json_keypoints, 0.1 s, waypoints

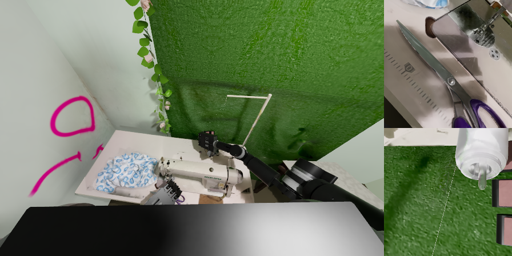R 685 -184 109, 4 1 -100, 99 11 4, 48, tips -25 91 162, -29 139 166, -35 162 144, -32 181 117. L 286 138 89, -4 -73 -68, -100 0 5, 78, tips -27 -96 159, -7 -178 185, -14 -201 161, -14 -218 131. Base. Camera 109 1 972, 65 -1 -76, -1 -100 0
{"right": {"points": [680.8, -186.0, 229.1, 651.4, -188.2, 108.0, 718.6, -180.6, 110.4], "thumb": [-24.9, 91.2, 162.2], "index": [-29.4, 138.7, 166.2], "middle": [-34.9, 162.0, 143.8], "ring": [-31.6, 180.9, 116.8]}, "left": {"points": [290.4, 225.4, 171.0, 236.8, 138.0, 91.5, 335.1, 137.6, 86.6], "thumb": [-27.4, -96.2, 159.0], "index": [-7.4, -177.5, 185.0], "middle": [-14.1, -201.5, 161.2], "ring": [-14.1, -218.5, 131.0]}, "base": [0.0, 0.0, 0.000]}

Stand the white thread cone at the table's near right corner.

{"right": {"points": [682.8, -186.1, 231.1, 658.1, -188.0, 110.1, 715.9, -180.9, 112.3], "index": [-29.9, 136.9, 164.5], "middle": [-38.2, 151.7, 135.1], "ring": [-34.9, 170.7, 108.8]}, "left": {"points": [291.0, 225.4, 170.9, 237.4, 138.2, 91.5, 335.1, 137.5, 86.5], "thumb": [-27.7, -96.1, 159.0], "index": [-6.6, -178.3, 185.6], "middle": [-13.4, -202.1, 161.6], "ring": [-13.3, -219.3, 131.4]}, "base": [0.0, 0.5, -0.001]}
